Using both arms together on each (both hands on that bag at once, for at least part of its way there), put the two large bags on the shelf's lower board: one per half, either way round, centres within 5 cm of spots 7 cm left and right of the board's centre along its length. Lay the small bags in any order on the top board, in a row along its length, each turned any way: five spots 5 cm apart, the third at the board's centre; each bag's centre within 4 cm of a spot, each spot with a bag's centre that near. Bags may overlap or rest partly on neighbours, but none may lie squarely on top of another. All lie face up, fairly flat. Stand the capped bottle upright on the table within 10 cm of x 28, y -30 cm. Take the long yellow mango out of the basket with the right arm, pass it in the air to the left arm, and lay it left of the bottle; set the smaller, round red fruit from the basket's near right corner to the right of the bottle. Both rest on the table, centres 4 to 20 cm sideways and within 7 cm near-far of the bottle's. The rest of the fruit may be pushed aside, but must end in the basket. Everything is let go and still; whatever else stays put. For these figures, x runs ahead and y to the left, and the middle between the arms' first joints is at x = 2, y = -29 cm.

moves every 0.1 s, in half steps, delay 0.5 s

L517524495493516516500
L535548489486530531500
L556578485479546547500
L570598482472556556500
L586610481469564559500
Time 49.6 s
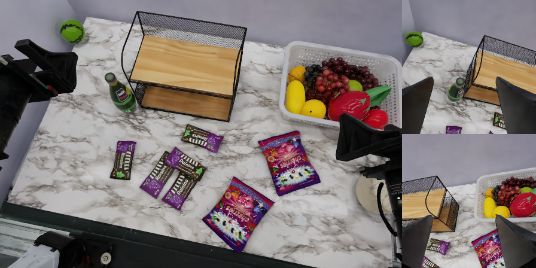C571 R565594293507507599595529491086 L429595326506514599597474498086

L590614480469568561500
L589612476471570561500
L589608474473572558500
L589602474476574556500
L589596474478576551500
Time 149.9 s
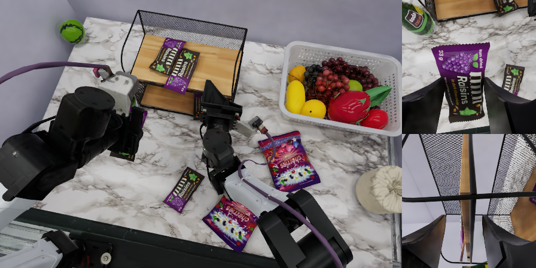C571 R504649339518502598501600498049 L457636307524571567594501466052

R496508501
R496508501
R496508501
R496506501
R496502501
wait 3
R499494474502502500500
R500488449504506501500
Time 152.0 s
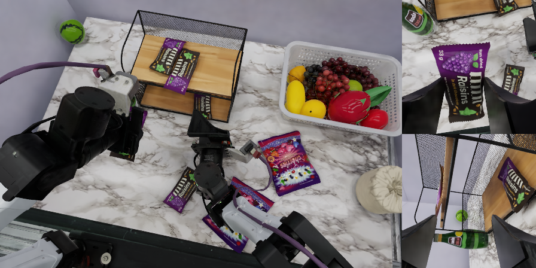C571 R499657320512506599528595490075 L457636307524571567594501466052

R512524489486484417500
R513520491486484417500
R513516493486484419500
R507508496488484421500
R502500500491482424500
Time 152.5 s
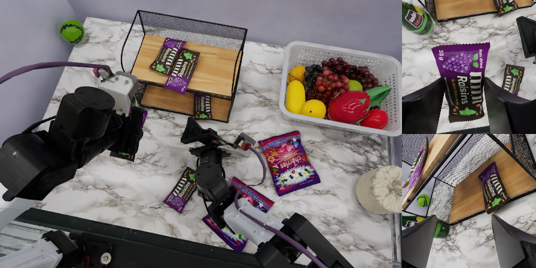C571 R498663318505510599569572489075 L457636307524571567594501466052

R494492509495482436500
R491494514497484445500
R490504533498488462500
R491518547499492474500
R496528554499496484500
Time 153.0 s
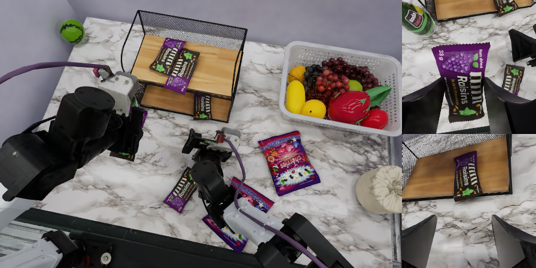C571 R500673316502520598596528492075 L457636307524571567594501466052

R503526556498500492500
R509508543
R504490530
R499484515505500503500
R496482509505500505500
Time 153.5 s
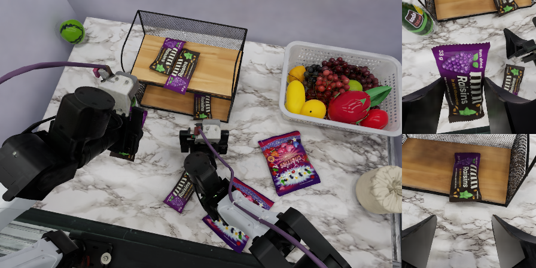C571 R498676320499523597600500501075 L457636307524571567594501466052

R496482509505500505500
R496482511505502505500
R498482509505502505500
R500484508505502503500
R503492504
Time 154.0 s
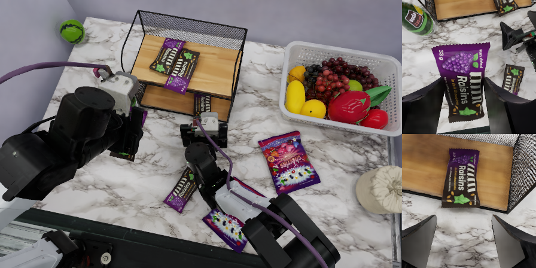C571 R499681325500525597600496501075 L457636307524571567594501466052

R502494502
R502494502
R502494502
R502494502
R502494502
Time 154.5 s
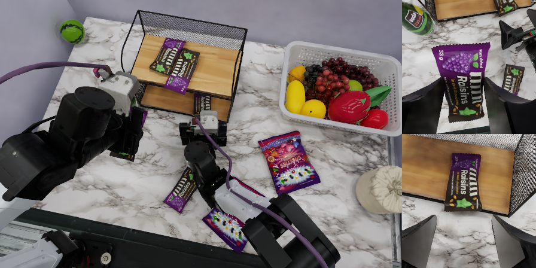C571 R498679326500524597600497501075 L457636307524571567594501466052

R502496502
R502496502
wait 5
R498504519
R497508537502502500500
R495514558504504501500
R494528562502504500500
R494540550
R493544538500500498500
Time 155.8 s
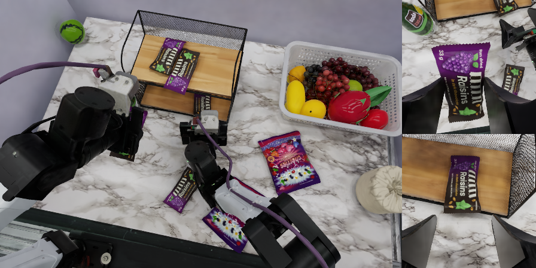C571 R499678327501523597600497500075 L457636307524571567594501466052

R493542518
R495542505
R497544495
R498542492497496496500
R498538492495496497500
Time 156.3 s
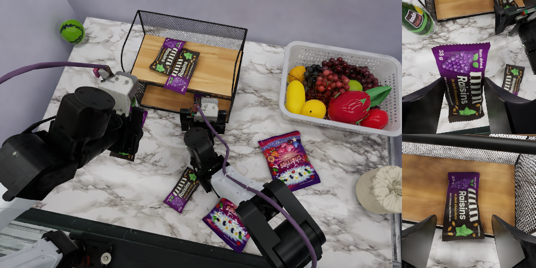C571 R498679338505519598600500495075 L457636307524571567594501466052

R500534490495496495500
R500530490495496495460
R500530490495496495460
R500530490493496495460
R500530490493496495468
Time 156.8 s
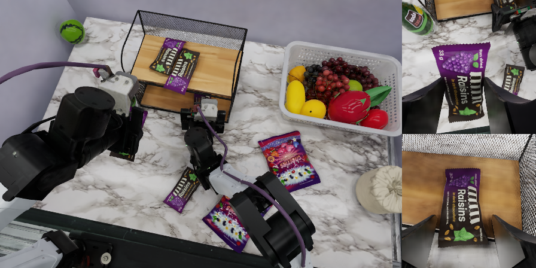C571 R498684339505518598600500495075 L457636307524571567594501466052

R500530490493496495468
R500530490493496495468
R500528490493496493490
R502528489493498493490
R504514487491498494490
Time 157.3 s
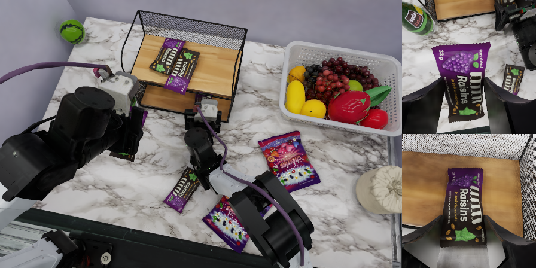C571 R498684340505518598600501495052 L457636307524571567594501466052

R503500485491500494490
R503484475491502496490
R501468465493504497490
R497466442493504495490
R489464425495506497490
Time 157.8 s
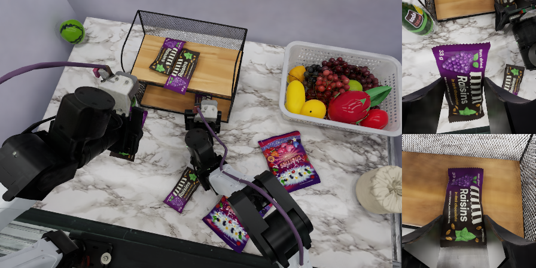C571 R498684340505517598600501495052 L457636307524571567594501466052

R480460410498506498490
R477454403498508500490
R473440397501506504490
R473426393503506505490
R471414404508504511490
